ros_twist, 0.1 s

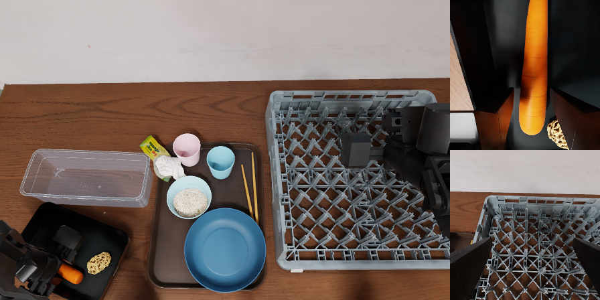R 353 -256 308, 76 -2 -65, -2 -100 1, 86. L 159 452 26, 0 -1 -100, 89 -45 0, 39. Camera 61 57 837, 46 -2 -89, -4 -100 0

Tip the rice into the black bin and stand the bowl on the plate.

right_twist: {linear: {x: 0.000, y: 0.000, z: 0.000}, angular: {x: 0.00, y: 0.00, z: 0.00}}
right_gripper: {position: 0.086}
left_twist: {linear: {x: 0.018, y: -0.019, z: 0.119}, angular: {x: 0.12, y: -0.08, z: -0.13}}
left_gripper: {position: 0.040}
